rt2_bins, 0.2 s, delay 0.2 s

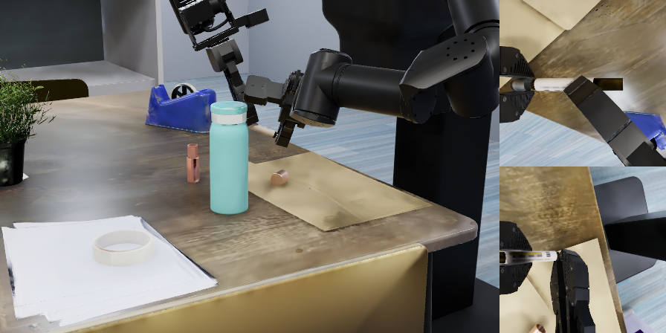R 240 -115 105, -29 24 -92, 30 94 15, 15. L 176 -79 63, -27 -71 -65, -54 -45 71, 18. Camera 1021 1168 462, -50 -82 -30, -85 52 0

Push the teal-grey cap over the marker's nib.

0 128 128 128 128 128 128 255 131 126 130 128 128 128 255
